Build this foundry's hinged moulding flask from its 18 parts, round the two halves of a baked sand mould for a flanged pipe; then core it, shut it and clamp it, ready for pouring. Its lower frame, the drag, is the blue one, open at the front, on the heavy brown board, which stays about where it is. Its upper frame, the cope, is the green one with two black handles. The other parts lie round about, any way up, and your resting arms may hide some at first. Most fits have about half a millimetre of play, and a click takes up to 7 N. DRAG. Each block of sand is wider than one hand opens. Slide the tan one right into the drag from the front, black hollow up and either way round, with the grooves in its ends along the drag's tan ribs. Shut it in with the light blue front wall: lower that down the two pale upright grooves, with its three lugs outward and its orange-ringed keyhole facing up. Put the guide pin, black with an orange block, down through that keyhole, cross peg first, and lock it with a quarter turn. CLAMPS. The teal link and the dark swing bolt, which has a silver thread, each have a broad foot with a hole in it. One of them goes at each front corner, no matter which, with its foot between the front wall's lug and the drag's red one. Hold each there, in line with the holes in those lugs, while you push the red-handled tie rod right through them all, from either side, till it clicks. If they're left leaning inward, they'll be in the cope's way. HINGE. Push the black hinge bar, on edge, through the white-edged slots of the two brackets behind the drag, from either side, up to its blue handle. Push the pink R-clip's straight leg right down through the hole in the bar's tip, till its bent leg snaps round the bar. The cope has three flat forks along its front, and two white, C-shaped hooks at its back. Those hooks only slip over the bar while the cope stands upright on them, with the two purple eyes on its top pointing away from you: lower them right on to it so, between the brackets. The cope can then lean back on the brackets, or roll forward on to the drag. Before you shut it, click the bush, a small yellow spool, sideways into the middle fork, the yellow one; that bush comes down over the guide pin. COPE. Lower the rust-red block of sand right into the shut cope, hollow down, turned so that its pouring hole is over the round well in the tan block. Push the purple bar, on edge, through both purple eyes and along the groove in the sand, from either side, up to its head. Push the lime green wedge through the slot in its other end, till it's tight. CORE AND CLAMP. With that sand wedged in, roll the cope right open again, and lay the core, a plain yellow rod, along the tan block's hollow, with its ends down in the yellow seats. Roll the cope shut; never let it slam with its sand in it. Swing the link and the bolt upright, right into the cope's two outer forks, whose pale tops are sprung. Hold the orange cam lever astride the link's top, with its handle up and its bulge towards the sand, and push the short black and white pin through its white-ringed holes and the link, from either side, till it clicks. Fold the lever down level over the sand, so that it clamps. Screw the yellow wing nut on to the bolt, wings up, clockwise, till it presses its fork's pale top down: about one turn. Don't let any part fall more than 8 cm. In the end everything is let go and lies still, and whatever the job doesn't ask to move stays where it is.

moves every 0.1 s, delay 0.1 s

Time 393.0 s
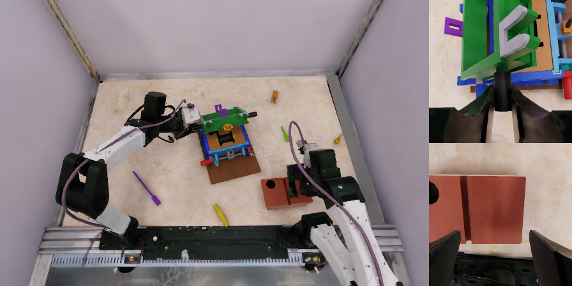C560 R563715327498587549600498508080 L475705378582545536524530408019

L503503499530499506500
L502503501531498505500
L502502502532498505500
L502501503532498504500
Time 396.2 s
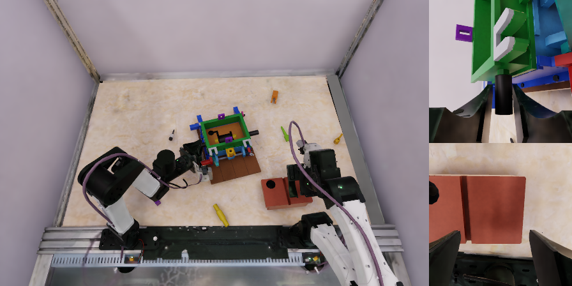C560 R563715327498587549600498508080 L478720370575515564511593466031

L499505499
L499505499
L500505499
L500505499
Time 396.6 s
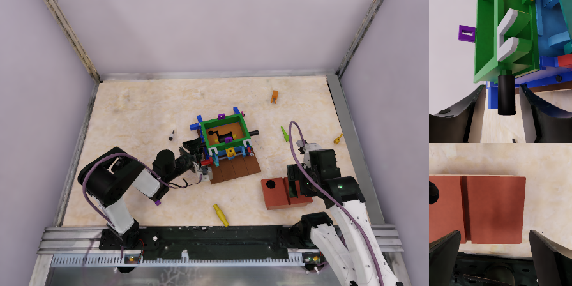C560 R563715327498587549600498508080 L478720370575514564511594466039

L494503496
L489499492
L485496489
L485493489
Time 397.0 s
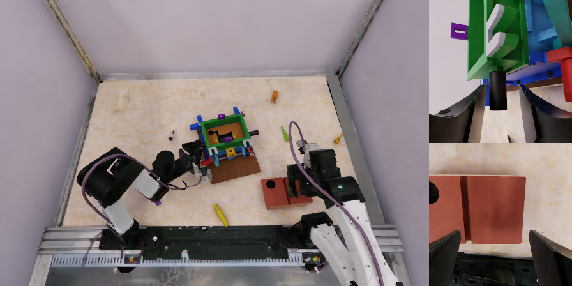C560 R563715327498587549600498508080 L476722368575517564509593464039

L487492492
L490495492
L492497493
L493497493
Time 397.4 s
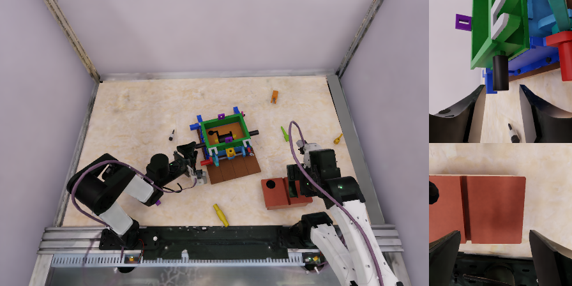C560 R563715327498587549600498508080 L472720365574517565510593465039

L493496493
L493496493
L495496495
L498497497
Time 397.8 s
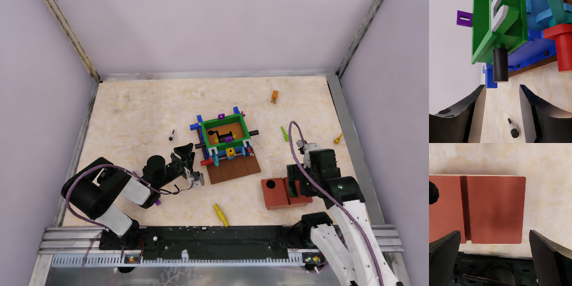C560 R563715327498587549600498508080 L470719364574516565510593465039

L500499497
L500499498
L500499498
L500498498
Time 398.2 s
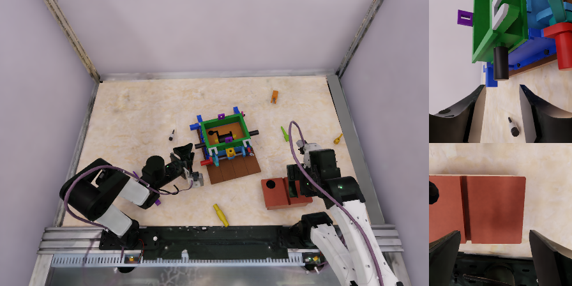C560 R563715327498587549600498508080 L470720363574517565510593465039

L500498498
L499498499
hold
hold
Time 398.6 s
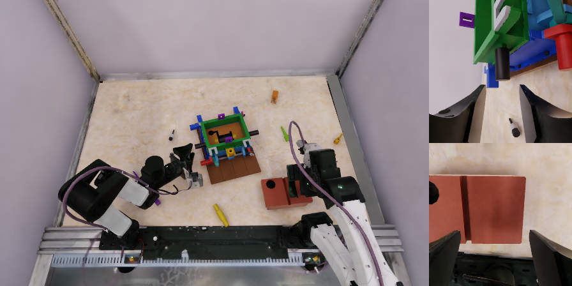C560 R563715327498587549600498508080 L470719363575516564510593465039

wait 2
R500506501
R500511503
R500514504
R500514504
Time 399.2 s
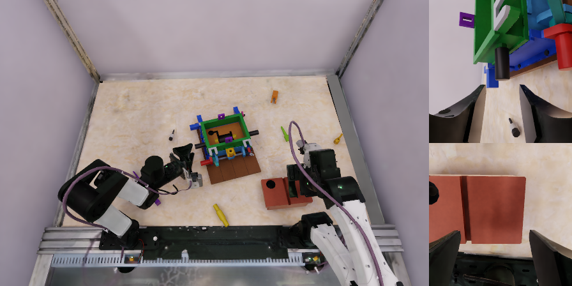C560 R563715328498587549600498508080 L470719363575516564510593465039

R501514504
R501513506
R501515506
R501515506
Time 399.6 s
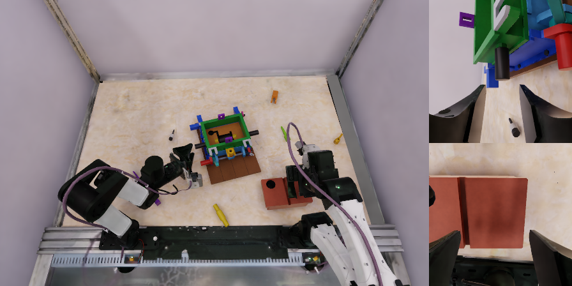C560 R563718328498587549600498508080 L470719363575516564510593465039

R501515506
R501513505
R501510504
R501508504
